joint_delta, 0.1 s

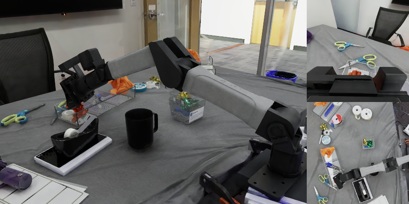R joints 10 163 141 -6 -8 -12, 701 141 54, 83 29 -47, 39 -91 11, 42. Camera -168 542 440, 68 -62 -39, -68 -73 -2

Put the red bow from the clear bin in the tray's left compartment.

R499496495503499499500
